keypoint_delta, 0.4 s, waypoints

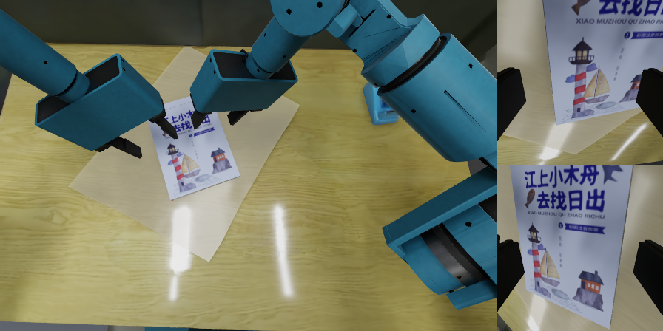R -65 435 215, -50 86 -9, 80 50 32, 71. L -178 433 170, 31 95 -10, 89 -26 38, 72. Camera 508, 0 96 27, 100 0 0

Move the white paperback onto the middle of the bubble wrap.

R503472502497497499504502503 L495472499505499503497502499
